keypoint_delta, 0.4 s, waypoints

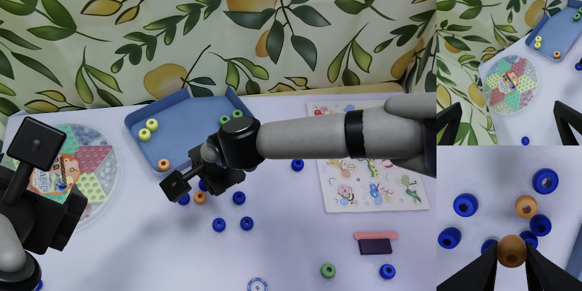R -6 759 381, -4 100 -1, -55 -1 83, 26. L -225 459 243, -8 59 80, 87 43 -23, 89. Camera 827, 0 85 53, 100 0 0

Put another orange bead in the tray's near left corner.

R420489589464501540482496484
